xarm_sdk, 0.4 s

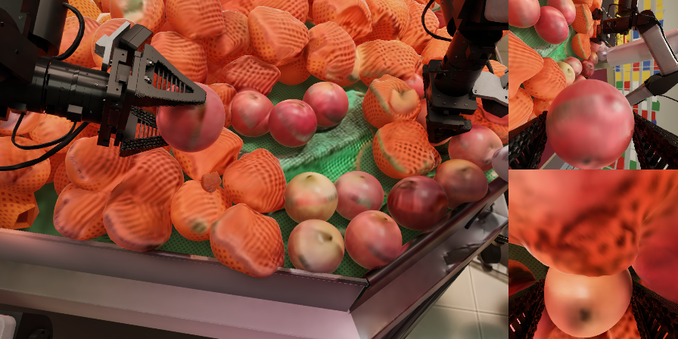R 465 -262 39, 14 -1 -99, -99 9 -14, 88. L 260 118 223, 17 -89 -42, -14 -45 88, 86. Camera -77 -1 548, 63 7 -78, 8 -100 -3
right.set_servo_cartesian([465.2, -261.8, 39.3, -172.1, 0.4, -95.0])
right.set_gripper_position(796)
left.set_servo_cartesian([259.6, 118.1, 223.2, 115.6, -11.6, 5.6])
left.set_gripper_position(782)

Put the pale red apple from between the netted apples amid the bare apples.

right.set_servo_cartesian([443.6, -265.1, 72.2, -173.0, 0.6, -95.2])
right.set_gripper_position(729)
left.set_servo_cartesian([259.4, 118.1, 223.2, 115.7, -11.5, 5.5])
left.set_gripper_position(681)
